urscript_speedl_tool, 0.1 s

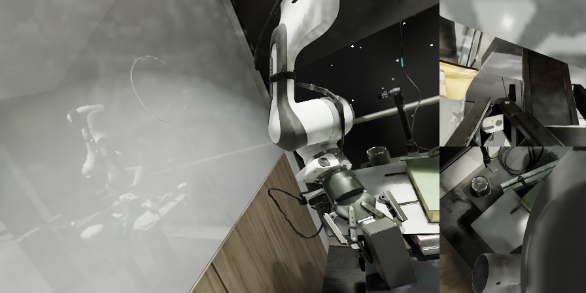R 161 384 352, -3 71 -71, 100 -1 -6, 65. Camera 445, -9 18 98, 90 43 0

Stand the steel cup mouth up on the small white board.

speedl(in_tool([-0.042, 0.005, -0.126, 0.04, 0.10, 0.05]), a=5)
rq_move(0)
